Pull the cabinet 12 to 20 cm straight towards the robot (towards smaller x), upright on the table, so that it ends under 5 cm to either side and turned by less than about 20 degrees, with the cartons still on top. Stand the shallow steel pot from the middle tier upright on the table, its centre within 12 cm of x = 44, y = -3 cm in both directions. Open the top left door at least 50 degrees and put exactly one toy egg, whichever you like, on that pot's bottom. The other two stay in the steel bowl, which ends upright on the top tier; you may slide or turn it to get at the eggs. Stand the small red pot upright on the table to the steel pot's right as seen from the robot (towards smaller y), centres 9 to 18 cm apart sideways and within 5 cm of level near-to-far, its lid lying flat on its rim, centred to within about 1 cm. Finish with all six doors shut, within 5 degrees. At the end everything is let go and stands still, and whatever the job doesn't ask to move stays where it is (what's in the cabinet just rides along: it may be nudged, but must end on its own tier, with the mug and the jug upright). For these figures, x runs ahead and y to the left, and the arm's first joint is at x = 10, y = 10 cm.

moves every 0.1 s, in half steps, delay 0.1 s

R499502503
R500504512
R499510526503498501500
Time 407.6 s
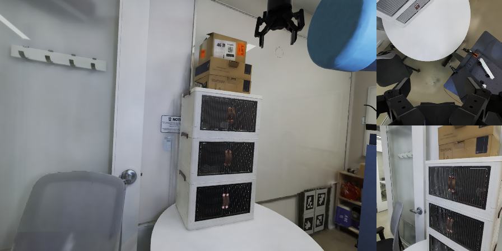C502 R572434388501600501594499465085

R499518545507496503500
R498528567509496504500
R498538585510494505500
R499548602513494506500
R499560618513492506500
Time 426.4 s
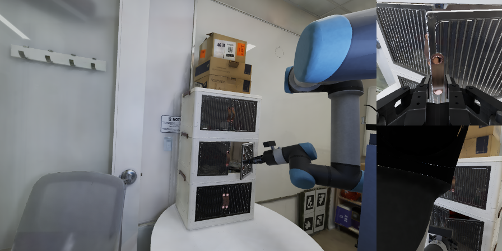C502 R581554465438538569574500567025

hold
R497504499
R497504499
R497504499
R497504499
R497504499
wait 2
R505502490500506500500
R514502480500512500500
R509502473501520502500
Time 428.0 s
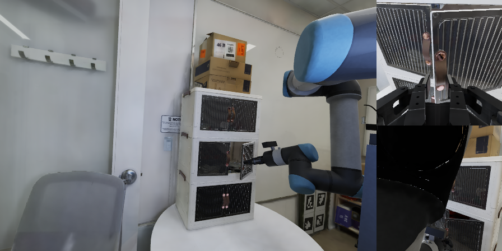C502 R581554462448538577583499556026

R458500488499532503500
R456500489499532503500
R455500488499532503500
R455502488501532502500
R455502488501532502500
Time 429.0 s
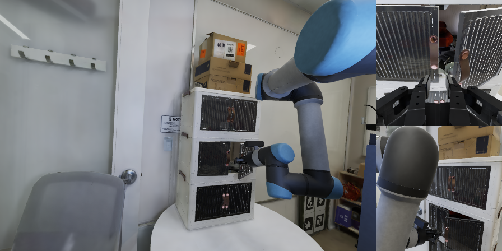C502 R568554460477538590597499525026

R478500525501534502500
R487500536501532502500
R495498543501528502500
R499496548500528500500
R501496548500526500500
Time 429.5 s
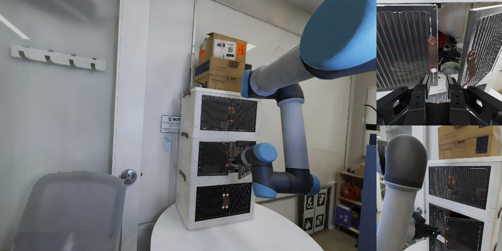C502 R565555463492538592600500508026

R502494550500526500500
R502494550501524502500
R502494550503524501500
R511494538503524501500
R518494526503524501500
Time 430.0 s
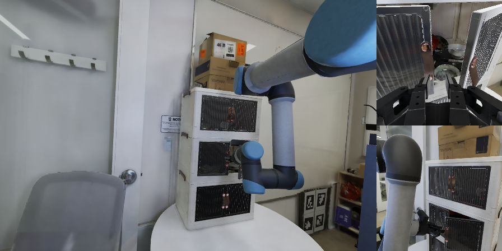C502 R565555470505538592600500495026

R526494508501520502500
R531494493501516502500
R535494484500512500500
R541494480500512500500
R545494477502512499500
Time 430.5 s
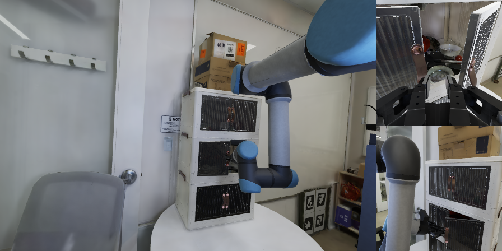C502 R568555471513538592599500486026

R547494476503512501500
R548494478503512501500
R549494477503510501500
R549496477501510502500
R551498476500510500500
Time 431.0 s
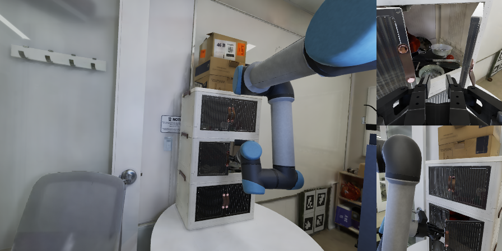C502 R574554467518538591598500481026

R549500477500510500500
R549502477500510500500
R550502479500512500500
R550502479500512500500
R551502480500512500500
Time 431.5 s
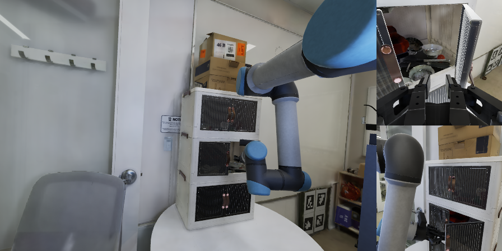C502 R581554464522537590597500476026

R552504482500510500500
R552504485500510500500
R553504487498510501500
R551504488498510501500
R552504489498510501500
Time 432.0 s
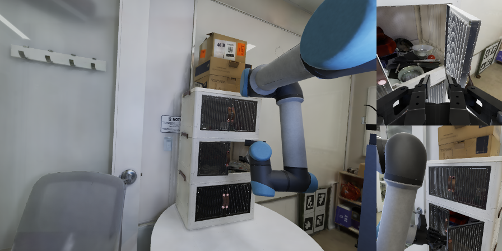C502 R588554462527537589596499471026

R551502492501510502500
R552502494501510502500
R552502497501510502500
R552504497500510500500
R551504499500508500500
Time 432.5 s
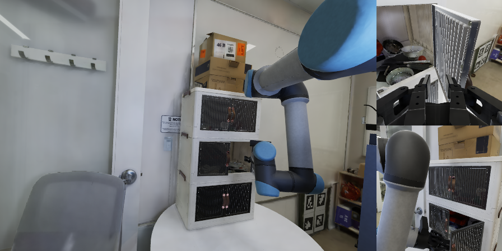C502 R596553462532537587594500466026

R549504500500508500500
R539504499
R538504500
R535502500
R532502502500504500500
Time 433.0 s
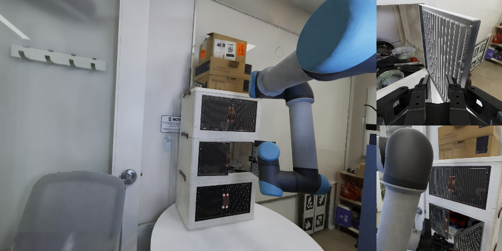C502 R602554462535537586593500463026

R532502502
R530502503
R528502504
R525502503
R525502503
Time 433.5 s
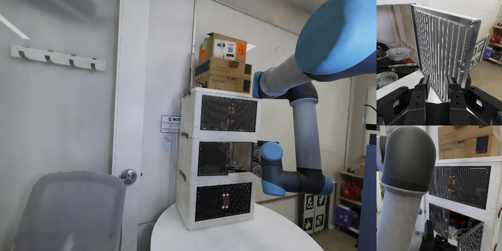C502 R606554462536537586592499461026

R523502503
R521502504
R519502505
R518502503
R516502504
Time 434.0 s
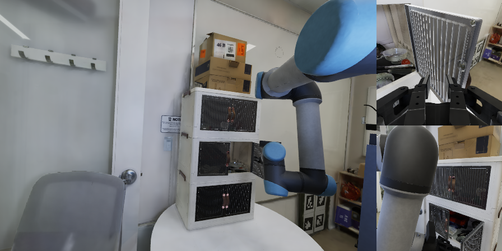C502 R609554463536537585592499461026

R515502502
R513502502
R513502502
R512502500
R510502501
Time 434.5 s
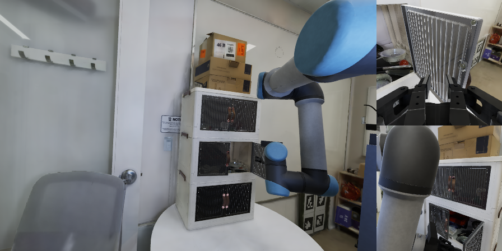C502 R611554463536537586592499461026

R510502501
R511502503
R511502503
R511502503
R511502503
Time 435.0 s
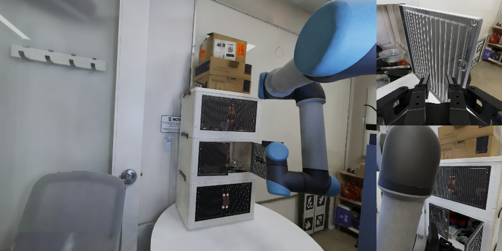C502 R612554463536537586592499461026

R510502501
R512502500
R510502501
R507502500
R507502500
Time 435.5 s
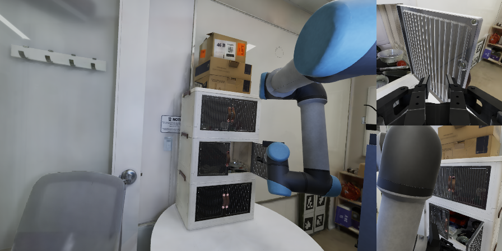C502 R613554464536537585592499461026

R504502500
R504502500
hold
hold
hold
